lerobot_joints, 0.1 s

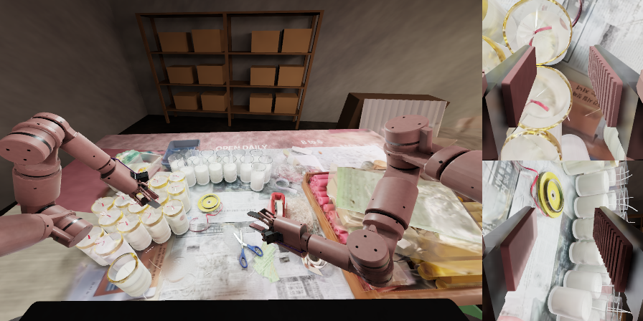R joints -7 86 -18 -124 2 83 29, 383 -39 203, 62 65 -44, 45 16 88, 37. L joints -129 -73 105 -134 -59 128 -16, 432 302 249, 18 -30 -94, -86 -50 -1, 35. Torso joints 135. Base. Camera 53 2 703, 80 0 -60, -1 -100 0
{"right_j1.pos": -6.8, "right_j2.pos": 85.7, "right_j3.pos": -17.8, "right_j4.pos": -123.9, "right_j5.pos": 2.3, "right_j6.pos": 83.4, "right_j7.pos": 28.7, "right_grip.pos": 45, "left_j1.pos": -128.6, "left_j2.pos": -73.5, "left_j3.pos": 105.3, "left_j4.pos": -134.1, "left_j5.pos": -59.3, "left_j6.pos": 127.7, "left_j7.pos": -15.7, "left_grip.pos": 43, "t1.pos": 135.1, "forward.pos": 0.0, "left.pos": 0.0, "turn_left.pos": 0.0}

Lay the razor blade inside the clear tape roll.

{"right_j1.pos": -6.8, "right_j2.pos": 85.7, "right_j3.pos": -17.8, "right_j4.pos": -123.9, "right_j5.pos": 2.3, "right_j6.pos": 83.4, "right_j7.pos": 28.7, "right_grip.pos": 47, "left_j1.pos": -128.6, "left_j2.pos": -73.5, "left_j3.pos": 105.3, "left_j4.pos": -134.1, "left_j5.pos": -59.3, "left_j6.pos": 127.7, "left_j7.pos": -15.7, "left_grip.pos": 44, "t1.pos": 135.1, "forward.pos": -9.2, "left.pos": 4.2, "turn_left.pos": -0.2}
